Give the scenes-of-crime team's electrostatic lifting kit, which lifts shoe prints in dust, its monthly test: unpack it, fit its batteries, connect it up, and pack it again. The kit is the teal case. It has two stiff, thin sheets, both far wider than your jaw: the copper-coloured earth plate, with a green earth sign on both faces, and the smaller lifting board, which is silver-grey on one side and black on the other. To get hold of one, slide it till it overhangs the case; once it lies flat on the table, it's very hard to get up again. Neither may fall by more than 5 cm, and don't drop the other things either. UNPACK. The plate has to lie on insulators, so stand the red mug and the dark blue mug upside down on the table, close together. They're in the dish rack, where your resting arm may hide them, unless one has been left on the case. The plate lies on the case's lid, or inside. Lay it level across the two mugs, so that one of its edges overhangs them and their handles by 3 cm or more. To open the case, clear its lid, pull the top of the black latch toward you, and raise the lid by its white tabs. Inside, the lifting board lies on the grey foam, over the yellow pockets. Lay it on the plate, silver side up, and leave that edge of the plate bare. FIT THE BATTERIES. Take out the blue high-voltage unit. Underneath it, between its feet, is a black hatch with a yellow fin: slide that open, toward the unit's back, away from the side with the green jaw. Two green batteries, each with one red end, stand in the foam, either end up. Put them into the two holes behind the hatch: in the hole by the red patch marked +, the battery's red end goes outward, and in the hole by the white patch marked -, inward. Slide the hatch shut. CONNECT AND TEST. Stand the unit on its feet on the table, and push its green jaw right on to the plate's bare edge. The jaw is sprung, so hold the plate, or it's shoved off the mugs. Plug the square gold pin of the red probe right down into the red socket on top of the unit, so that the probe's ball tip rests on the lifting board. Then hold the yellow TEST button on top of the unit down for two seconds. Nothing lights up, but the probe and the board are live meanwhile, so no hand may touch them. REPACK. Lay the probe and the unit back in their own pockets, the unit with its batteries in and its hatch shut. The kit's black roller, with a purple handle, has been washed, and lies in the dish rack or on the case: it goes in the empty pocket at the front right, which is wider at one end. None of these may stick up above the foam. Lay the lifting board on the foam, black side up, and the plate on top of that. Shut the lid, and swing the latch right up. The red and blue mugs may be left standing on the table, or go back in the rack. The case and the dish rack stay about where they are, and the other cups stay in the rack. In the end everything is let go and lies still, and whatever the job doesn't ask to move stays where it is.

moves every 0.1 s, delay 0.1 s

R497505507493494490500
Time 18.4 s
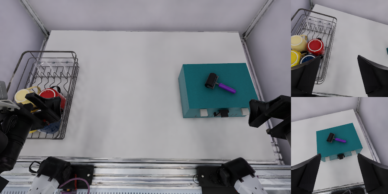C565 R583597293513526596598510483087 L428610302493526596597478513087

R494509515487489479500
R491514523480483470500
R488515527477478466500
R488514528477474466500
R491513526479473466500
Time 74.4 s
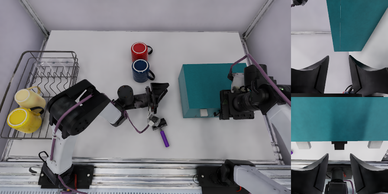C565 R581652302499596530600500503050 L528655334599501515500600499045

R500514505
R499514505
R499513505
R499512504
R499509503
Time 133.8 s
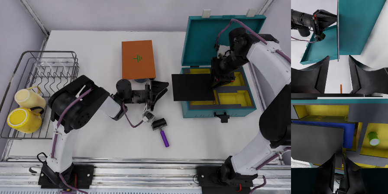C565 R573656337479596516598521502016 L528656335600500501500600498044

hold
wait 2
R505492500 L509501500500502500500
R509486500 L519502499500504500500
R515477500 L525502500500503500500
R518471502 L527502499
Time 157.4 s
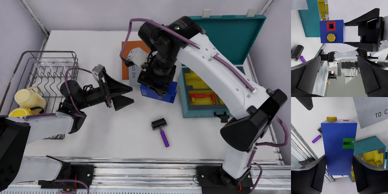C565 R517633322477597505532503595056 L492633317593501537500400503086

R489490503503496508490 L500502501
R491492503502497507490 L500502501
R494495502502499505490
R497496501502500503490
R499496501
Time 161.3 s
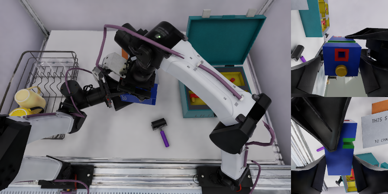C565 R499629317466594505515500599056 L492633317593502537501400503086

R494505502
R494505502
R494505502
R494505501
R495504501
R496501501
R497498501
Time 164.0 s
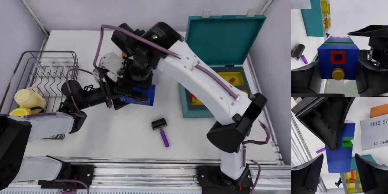C565 R497629318465593505514500599075 L492635318593504537502400506060

R503507497498499497500 L499493499504500499490
R503506497498499497500 L500493499504500499490
R503505497 L500493499504501499490
R503504497 L500493499504501499490
R502502498 L500493499504500499490
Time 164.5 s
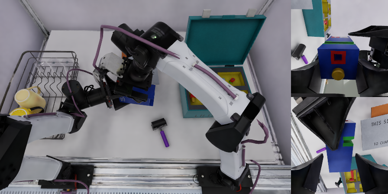C565 R497630317466594504514500599076 L492635318593504537502400506060

R510488498502501502500 L500493499504500499490
R519474497504503505500 L500494499503500499490
R515459501507503514500 L499495500
R507441506510504525500 L500497499
R491433515512502536500
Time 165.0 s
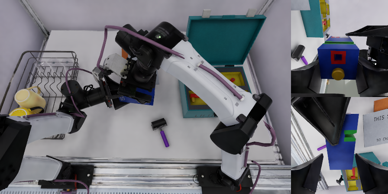C565 R501628316465594505516501599076 L492634318593502537501400503060

R477434520512500543500
R469439523511496545500
R467440524511494546500
R473436523513491547500
R481429520516489548500
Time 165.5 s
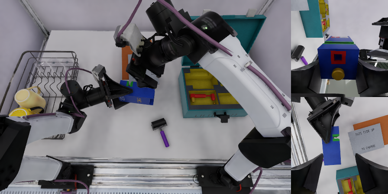C565 R498611324431570515519498598076 L492633318593502537501400503060

R499429512519486549460
R513430506522483548460
R530455493521483541467
R539474484519484534493
R537497476514487524500 L497495502
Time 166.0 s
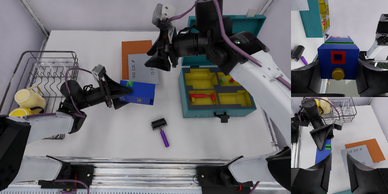C565 R505602331406530516514494599033 L492633318593502537501400503060

R532507475510490517500 L494489504499499501490
R524512477506493512500 L492484506
R522517480503495508500 L491482508498498502490
R517518482500497506500 L491482510498499502490
R514519485499499504500 L492484510497500503490
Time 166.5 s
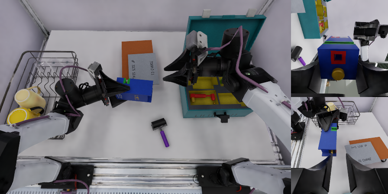C565 R518613324402516512511495599031 L490628319592501540501400501060

R506522486497500503500 L495490507497501502490
R499525488496501503500 L498496504497502502490
R483517493498500503500 L500500501497502501490
R470508499 L501501501497502501490
R472497503504500502500
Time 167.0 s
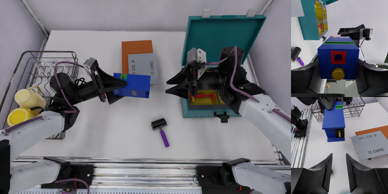C565 R519625320402516512513505599031 L488625320591503541502400502060

R483496505504502502500 L501499501
R496495507503503502500 L500498502
R499494505504503502500 L500497502
R500495503503502502500
R500496502503501502500
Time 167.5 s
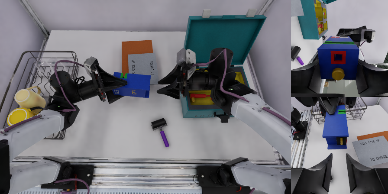C565 R513625320402515511512504599031 L488625321591504540502400504060

R500497501
R500497500
R500498499
hold
hold
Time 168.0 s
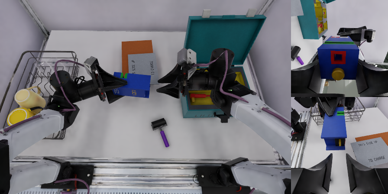C565 R513624321402514512513502599031 L488625321592504540503400504060

hold
hold
hold
hold
hold
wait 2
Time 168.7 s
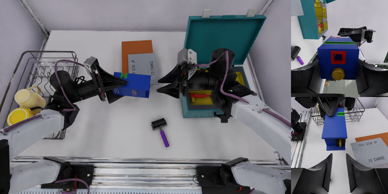C565 R513624321402513512513501599031 L488625321592504540503400504060

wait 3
R494500500
R489499501
R485498502499499499500
R481497504
R480495507
R480493510500500500500
R485492510
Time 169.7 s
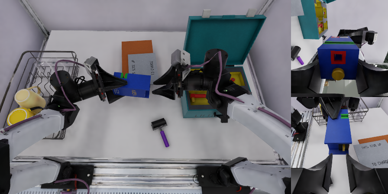C565 R508625319402514510510503599031 L488625321592504540503400504060

R490493510
R494493509
R494493508
R494493508
R494493508
